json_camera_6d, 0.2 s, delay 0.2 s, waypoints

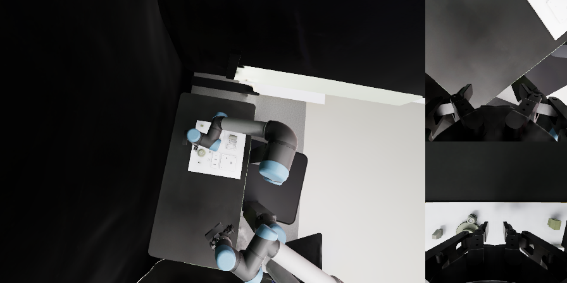R -106 6 1241, 0 15 99, 16 -98 14, 28. L 49 491 939, 0 17 99, 78 -62 10, 85. Camera 1293, 0 -15 -99
{"right": {"position": [-0.106, 0.006, 1.241], "rotation": [-0.988, -0.154, 0.027, 0.156, -0.977, 0.143], "gripper": 0.028}, "left": {"position": [0.049, 0.491, 0.939], "rotation": [-0.624, -0.770, 0.135, 0.781, -0.616, 0.102], "gripper": 0.085}}

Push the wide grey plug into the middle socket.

{"right": {"position": [-0.084, -0.106, 1.254], "rotation": [-0.988, -0.155, 0.020, 0.156, -0.977, 0.145], "gripper": 0.028}, "left": {"position": [0.049, 0.491, 0.939], "rotation": [-0.624, -0.770, 0.135, 0.781, -0.616, 0.102], "gripper": 0.085}}
